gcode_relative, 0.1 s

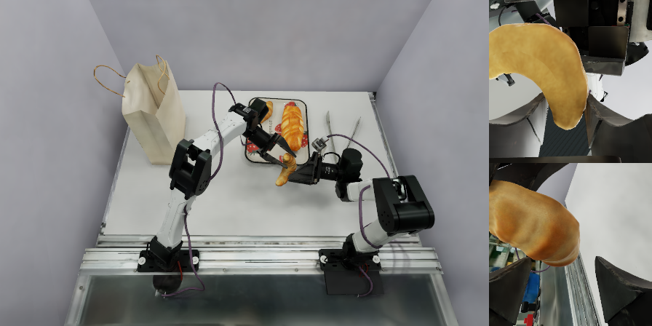R 250 -111 142, 21 97 -8, 35 -15 -92, 70. L 276 -92 210, -46 -79 -41, 66 -61 43, 36. Camera -168 64 963, 50 -1 -87, -1 -100 1

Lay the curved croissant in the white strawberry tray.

T1 G91 G1 X-0.3 Y-0.1 Z-0.3 A-0.1 B-0.3 C0.0 S69.2
T2 G91 G1 X0.0 Y0.0 Z0.0 A0.0 B0.0 C0.0 S29.0
